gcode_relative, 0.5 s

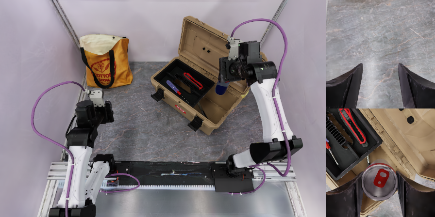R 353 -244 320, 70 15 -70, 20 -98 -1, 52. L 229 310 213, 84 2 -55, 2 -100 0, 56. Camera -166 9 954, 49 3 -87, 1 -100 -3

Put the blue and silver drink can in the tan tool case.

T1 G91 G1 X0.8 Y0.7 Z-69.8 A-0.2 B0.0 C0.3 S46.2
T2 G91 G1 X0.0 Y0.0 Z0.0 A0.0 B0.0 C0.0 S56.4
